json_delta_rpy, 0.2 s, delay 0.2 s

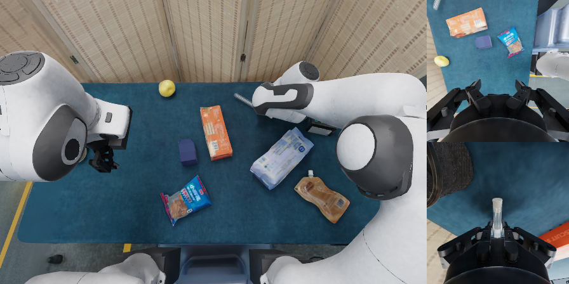R 644 -195 36, 18 26 -95, -81 58 0, 18. L 338 252 322, 3 1 -100, -100 1 -3, 85. Camera 130 -17 875, 39 3 -92, 2 -100 -2

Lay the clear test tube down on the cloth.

{"right": {"position": {"x": 0.0, "y": -0.5, "z": -0.8}, "rotation": {"roll": -0.2, "pitch": 0.0, "yaw": 0.0}, "grip": 0.56}}
